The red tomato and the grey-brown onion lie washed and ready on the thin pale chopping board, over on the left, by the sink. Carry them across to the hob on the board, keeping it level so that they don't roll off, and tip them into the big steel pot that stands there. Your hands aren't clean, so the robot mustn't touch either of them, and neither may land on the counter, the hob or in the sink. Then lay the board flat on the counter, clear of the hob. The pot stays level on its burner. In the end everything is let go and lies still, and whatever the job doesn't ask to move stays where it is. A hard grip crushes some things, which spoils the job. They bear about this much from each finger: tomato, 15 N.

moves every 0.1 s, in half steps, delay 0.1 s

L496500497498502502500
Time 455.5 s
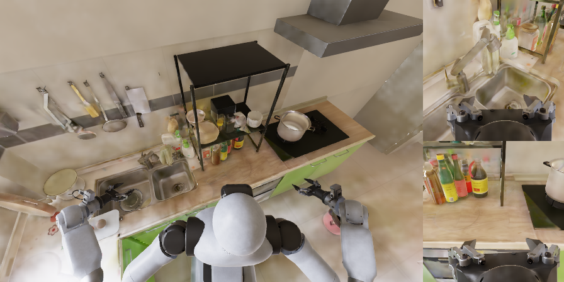C552 R620735363468557576591498540090e620707222 L368736355538557573589498455090e391708229

L491502494497502504500
L473504481492506511494
L459508470485510518494e477426504
L445508466482512523492e472410507
L439514456477512524495
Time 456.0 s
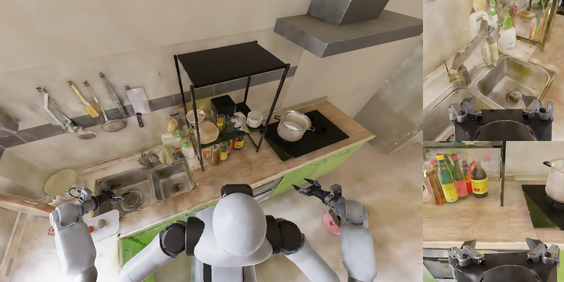C552 R620735363468557576591498540090e620707222 L362736351537566566586503449085e388700231

L437510456478512522494
L438506460480514523500e480434523
L438508460479514525495e484428521
L439512456477512524500
L441510457477514524494
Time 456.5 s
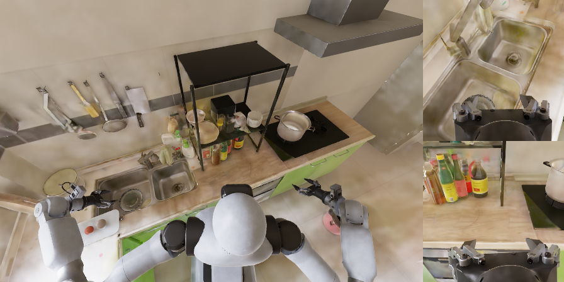C552 R620735363468557576591498540090e620707222 L347740339527584547577510437077e383685235

L440506459480514523500
L442506461480514523494
L440508461479514525500
L442506461479514525495
L442506459478514522500
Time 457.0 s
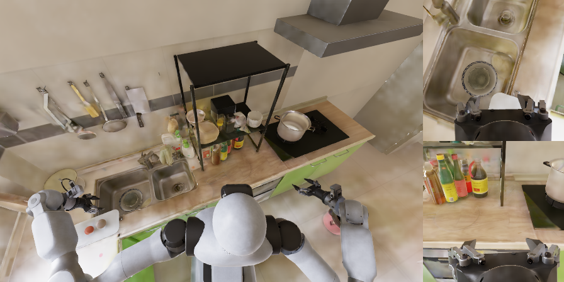C552 R620735363468557576591498540090e620707222 L332742328512596526565513425069e381678241

L444508459478514522494
L442510459479514525500
L442508459480514523494
L444508459480514523500e495514507
L469504480487508514500e495518503
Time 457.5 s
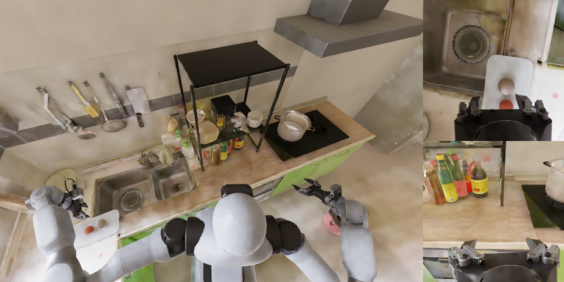C552 R620735363468557576591498540090e620707222 L316744317492599506551509415062e380673244

L478504486492508511500
L467506478487510514500
L468506474488508512500e498518502
L482504485493506507500e498524502
L487504494495504505500
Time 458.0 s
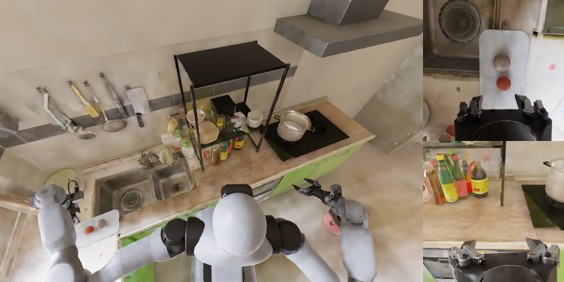C552 R620735363468557576591498540090e620707222 L308745311481598497544506411060e379676244

L484504489493504507500
L485504491493506507500
L487504492495506507500
L489504492495504505500e500514498
L492502488495502503500e498518500
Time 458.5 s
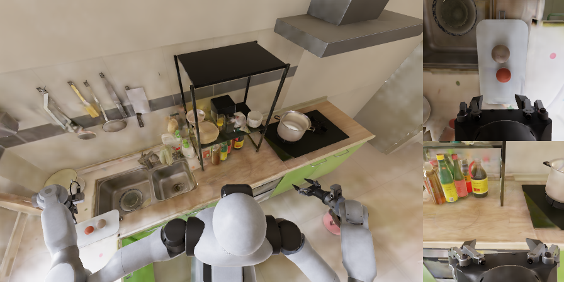C552 R620735363468557576591498540090e620707222 L304746308475596493540504409060e379677244

L492502497498502502500
L491502494497502504500
L491502494497502504500
L495502495
L497502495
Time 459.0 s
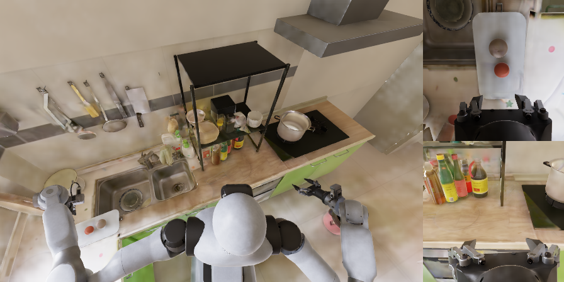C552 R620735363468557576591498540090e620707222 L302746307472596491539503408060e379679244

L499502496
L499500496
L499500496
L499500496
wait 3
L496504497
L494506497
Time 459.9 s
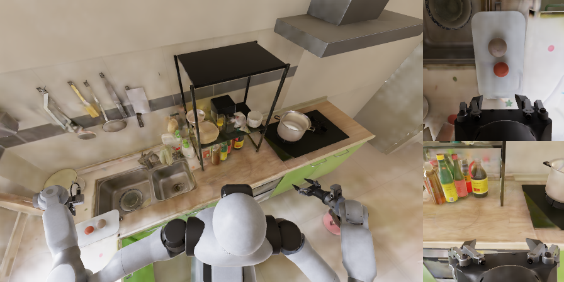C552 R620735363468557576591498540090e620707222 L301746307472596491538503408060e379679244

L481518492
L468528488
L460538483
L457544482
L455546480e490520519
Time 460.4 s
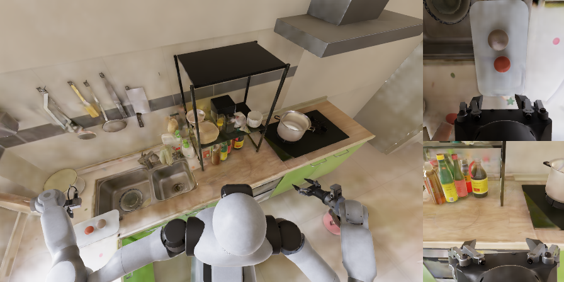C552 R620735363468557576591498540090e620707222 L295752304472595491538503408060e378679246

L453544479498500502500e490522521
L454544485
L456544484
L453544479
L453544477
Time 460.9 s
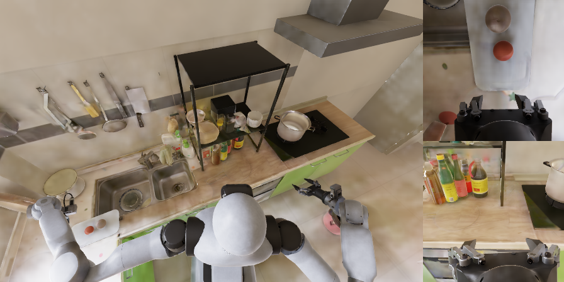C552 R620735363468557576591498540090e620707222 L283764300471595491537503407060e375682252

L453544477
L453544477e487516546
L453544477e486516552
L457540482
L472524485
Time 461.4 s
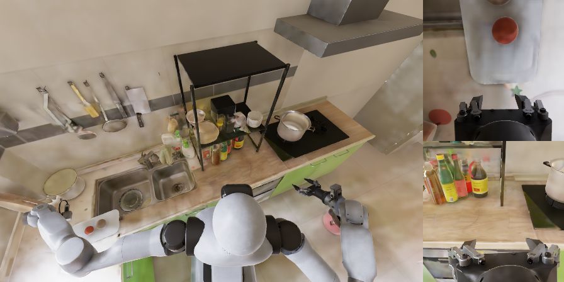C552 R620735363468557576591498540090e620707222 L271776296471595491537503407060e372684263

L479522484
L479528490
L480526486
L485514483
L488512486
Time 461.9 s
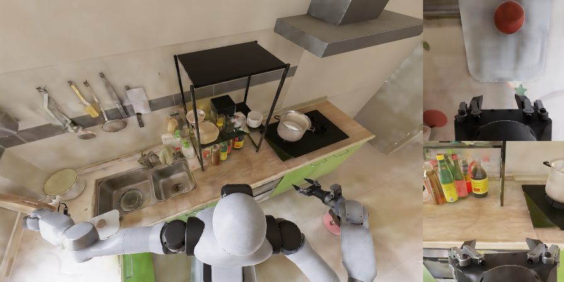C552 R620735363468557576591498540090e620707222 L266782294471595492538503407060e371684274

L493516495
L493514493
L494510491
L493508493
L493508495
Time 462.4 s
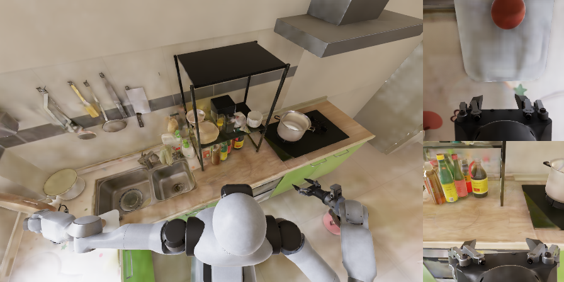C552 R620735363468557576591498540090e620707222 L265786293471595491538503408060e371685281

L495506495e502504533
L495504493e502506531
L493504495
L493500495
L495498493
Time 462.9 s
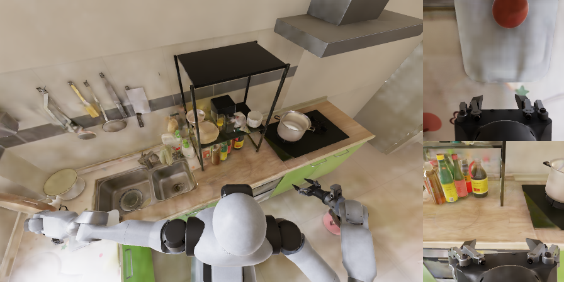C552 R620735363468557576591498540090e620707222 L264788293471595491538503408060e371686287

hold
L501500504
L501500506
hold
hold
